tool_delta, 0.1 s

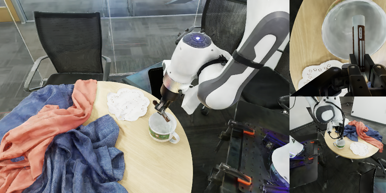R 75 565 486, -18 97 14, -60 0 -80, 15. Camera 723, 1 71 71, 100 -1 0

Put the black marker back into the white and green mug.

R508501538500500500485
